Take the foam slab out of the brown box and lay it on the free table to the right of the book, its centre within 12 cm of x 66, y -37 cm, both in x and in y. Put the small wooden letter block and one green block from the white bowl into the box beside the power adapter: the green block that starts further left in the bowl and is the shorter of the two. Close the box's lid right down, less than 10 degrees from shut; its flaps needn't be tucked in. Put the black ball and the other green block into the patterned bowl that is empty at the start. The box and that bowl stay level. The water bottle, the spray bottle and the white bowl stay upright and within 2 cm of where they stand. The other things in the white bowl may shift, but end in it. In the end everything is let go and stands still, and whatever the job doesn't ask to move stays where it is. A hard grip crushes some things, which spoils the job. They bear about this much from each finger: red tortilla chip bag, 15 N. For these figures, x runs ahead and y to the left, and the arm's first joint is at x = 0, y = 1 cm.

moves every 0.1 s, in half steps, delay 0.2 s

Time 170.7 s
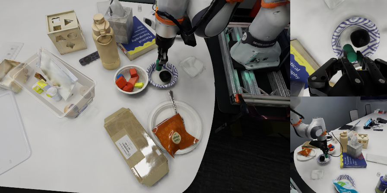C563 R516650370496600501504501400029e592497383

R496528496
R494522497
R496516499
R497514500
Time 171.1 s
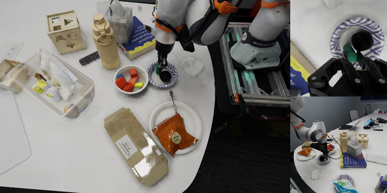C563 R516656370496600501504501400029e586500380

R497508500
R499506501
R499502501499498501514
R499500501499498501509
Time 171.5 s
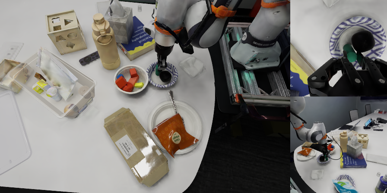C563 R516657369496600501505501400029e584501379

R499500501499498501509
hold
hold
hold
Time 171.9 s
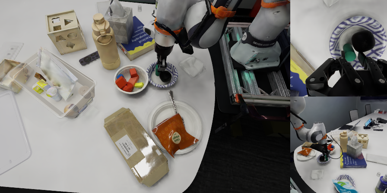C563 R516658369496600501505501400038e584501379

hold
hold
hold
hold
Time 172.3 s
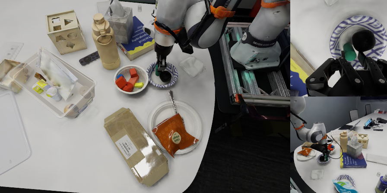C563 R515658370495600501505501400038e584501379

hold
R503468500
R503438500
R503394500500500500514
R509358502500500497514
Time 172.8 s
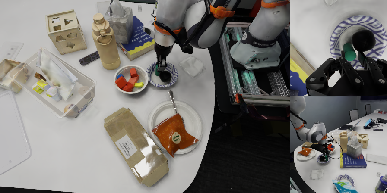C563 R515657369495600500506500400038e585500380

R514336502500502497535
R517328502500502497526
R519350503501504499536
R519376506503504497528
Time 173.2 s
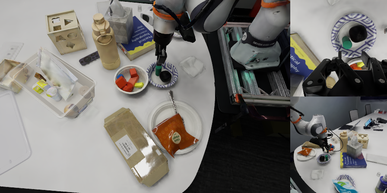C563 R513641369495600499507499400056e597495385

R518422510504506496519
R515458513504506496509
R512482513505506497500
R509492514507504495500
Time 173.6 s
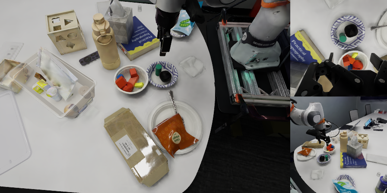C563 R514624368494600497508498400088e612492391

R509494514507504495500
R511494512507504495500
R506492511505504497500
R503492505
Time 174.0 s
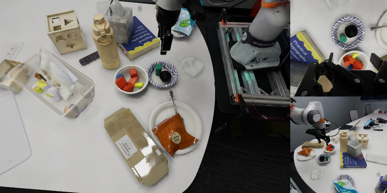C563 R515624369495600498507499400088e614492391

R500492503
R500494500
R500496497
R500500497
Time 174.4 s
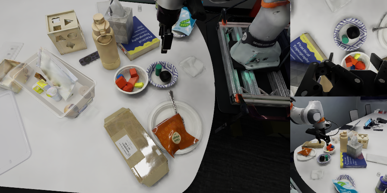C563 R516623370496600500506501400088e614492392

R500502494
R500502497
hold
hold
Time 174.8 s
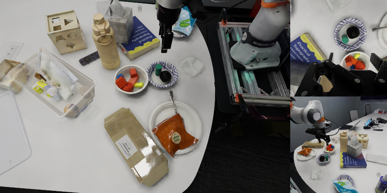C563 R516622370496600500506501400088e615492392

hold
hold
hold
hold
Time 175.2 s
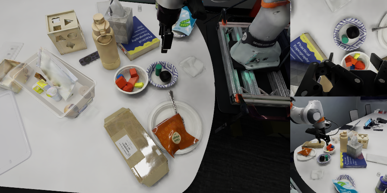C563 R516622370496600500506501400088e615492392

hold
hold
hold
hold
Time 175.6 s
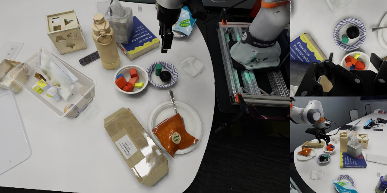C563 R516622370496600500506501400088e615492392

hold
hold
hold
hold
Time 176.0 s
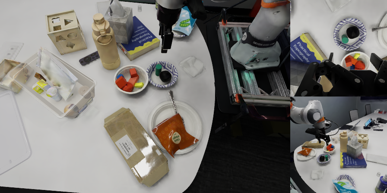C563 R516623370496600500506501400088e615492392

done
